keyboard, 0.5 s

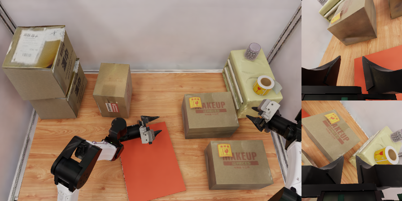R 378 801 400, -61 34 71, 60 -38 70, 33. L 26 939 413, 96 7 29, 20 55 -81, 54. Camera 1027, -1 87 49, 100 1 0

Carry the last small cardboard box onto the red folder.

R> a49 r24 w16 i7 q4 l7 z10 L> a37 r2 s10 k3 q5 l2 x9
